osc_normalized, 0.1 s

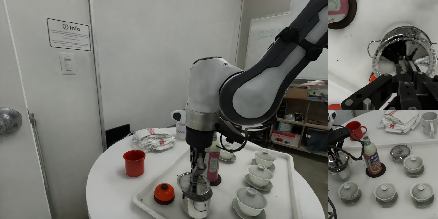R 614 231 114, 3 1 -100, -63 77 -1, 3. Camera 425 611 435, 61 -75 -26, -77 -64 2

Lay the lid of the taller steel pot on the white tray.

[-0.001, -0.001, -0.002, 0.000, 0.000, 0.000, 1.00]
